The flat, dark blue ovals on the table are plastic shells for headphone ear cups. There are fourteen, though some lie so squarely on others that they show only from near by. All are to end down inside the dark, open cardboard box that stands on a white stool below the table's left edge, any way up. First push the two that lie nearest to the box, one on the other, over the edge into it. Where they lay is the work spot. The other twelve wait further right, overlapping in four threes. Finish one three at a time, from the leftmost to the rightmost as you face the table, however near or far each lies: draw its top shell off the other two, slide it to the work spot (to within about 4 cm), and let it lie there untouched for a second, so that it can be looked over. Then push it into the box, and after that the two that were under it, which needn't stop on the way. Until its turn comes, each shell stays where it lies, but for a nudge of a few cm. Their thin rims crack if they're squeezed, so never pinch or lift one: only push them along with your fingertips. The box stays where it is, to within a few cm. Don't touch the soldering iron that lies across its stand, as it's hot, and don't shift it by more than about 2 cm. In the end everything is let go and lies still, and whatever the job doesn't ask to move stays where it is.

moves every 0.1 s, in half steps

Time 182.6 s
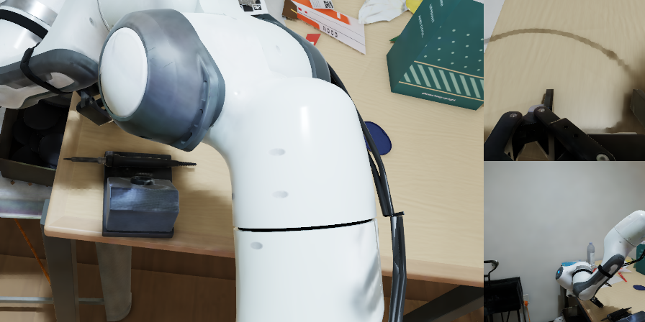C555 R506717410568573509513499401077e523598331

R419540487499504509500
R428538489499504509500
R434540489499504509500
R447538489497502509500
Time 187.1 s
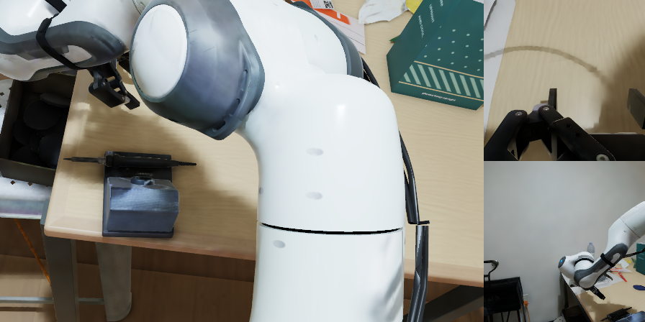C555 R513707411567574504507499400071e530591331

R578482495
R582480496502496501494
R586480495502498499494
R595480496502498499495
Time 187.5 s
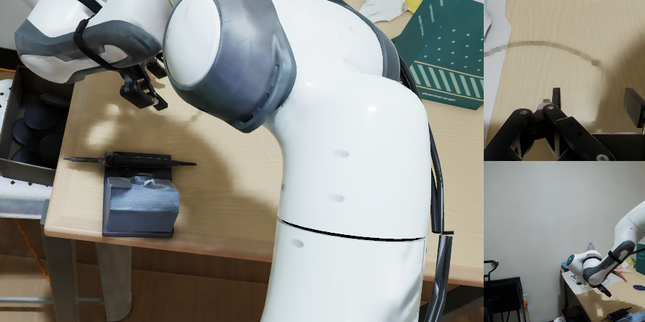C555 R525707412567574504505500400065e536587330

R578482495
R580482496
R584482495501496502500
R595480496
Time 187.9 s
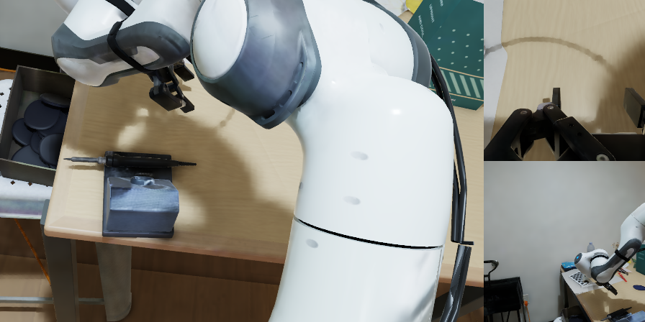C555 R537706413568574503504500400065e541584330

R578480495
R580480494501498502493
R582482494501498502493
R591482495501498502494
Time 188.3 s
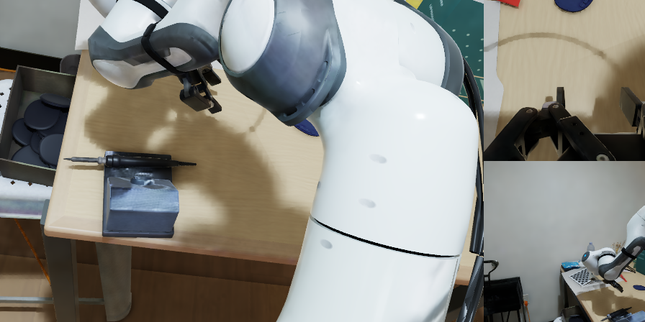C555 R549706414567574502503500400058e547582329

R576482496
R580482494501498502500
R582482496
R591482495502498501500
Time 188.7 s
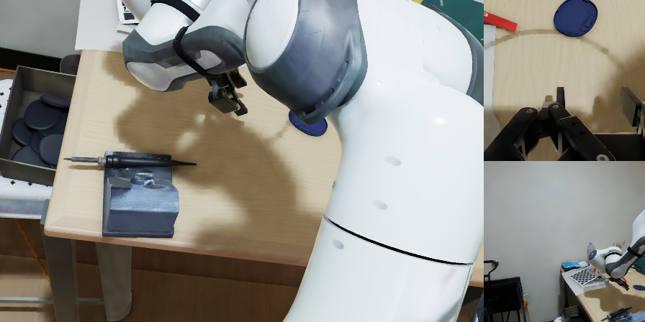C555 R559706415567574501501499400058e551581329

R574482494
R578482495501498502494
R580482494501498502494
R589480498501500502494
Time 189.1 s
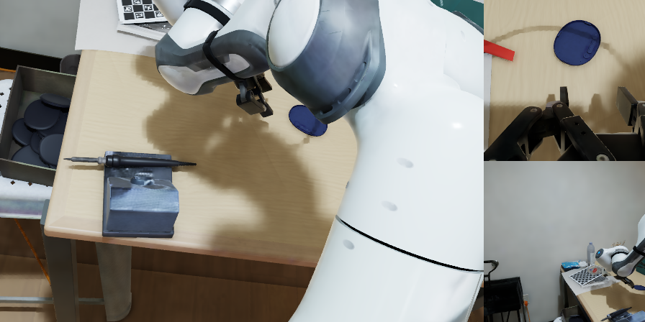C555 R571706415567574500500500400052e556580328

R572482497
R577484498
R579484499
R588486500501498502500
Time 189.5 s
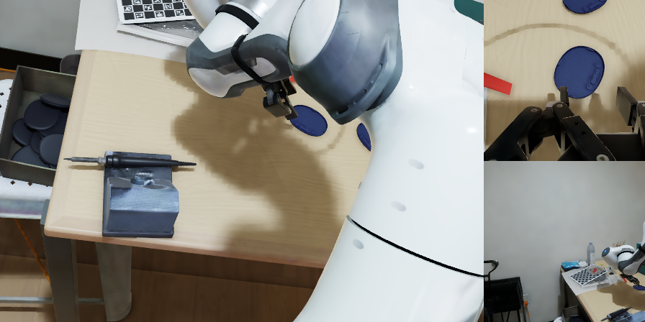C555 R585706416567574498498500400051e561580328

R571486499
R573492501501500502494
R575498506502498501494
R583506510502498501495
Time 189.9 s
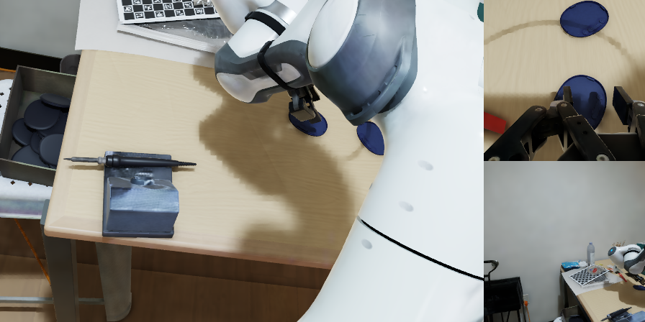C555 R597706415568574497497499400045e565580327

R566506511
R560516513
R552520513501500504500
R548522515
